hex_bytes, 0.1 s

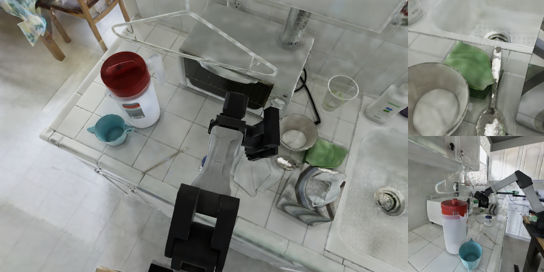R 184 709 277, 87 49 -1, -6 9 -99, 48. Camera 800, -1 91 41, 100 1 0

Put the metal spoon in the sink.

79A8037C57C780879D583
